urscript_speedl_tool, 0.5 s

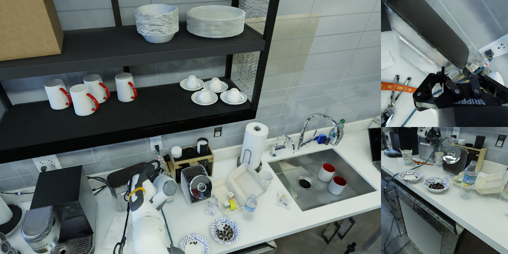R -218 1095 908, -38 63 68, 48 -49 72, 60. Camera 1287, 0 63 78, 100 0 0

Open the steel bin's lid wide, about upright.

speedl(in_tool([0.010, 0.019, -0.015, 0.00, 0.00, 0.00]), a=5)
rq_move(82)
